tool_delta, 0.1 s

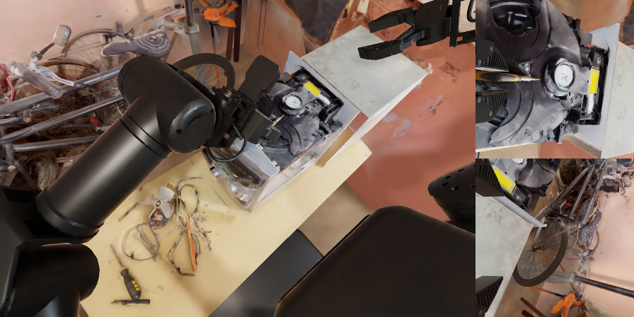R 324 431 539, -70 62 36, 47 0 89, 100. L 78 509 319, 39 82 41, 73 0 -69, 26. Camera 816, 0 91 42, 100 0 0

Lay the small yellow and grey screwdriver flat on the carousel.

R500500500500500500501 L511496452501502500501
